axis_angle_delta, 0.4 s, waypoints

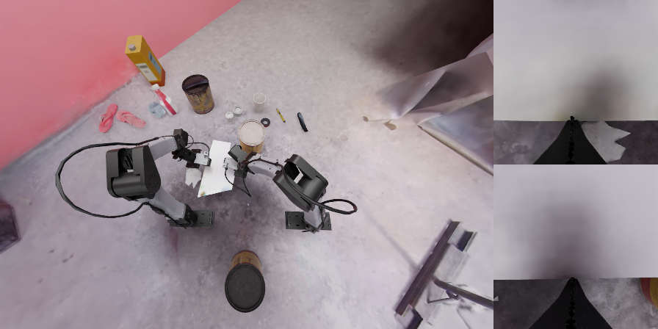R 257 70 141, 6 33 -94, 98 -18 -1, 0. L 286 260 163, -7 -37 -93, -99 16 1, 0. Camera 64 0 907, 29 2 -96, 2 -100 -2

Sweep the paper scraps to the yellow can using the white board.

right position: 0.6 2.5 8.4; rotation: 0.91 -0.39 0.17 6.8
left position: -1.3 -2.7 7.6; rotation: -0.94 0.33 -0.13 6.0
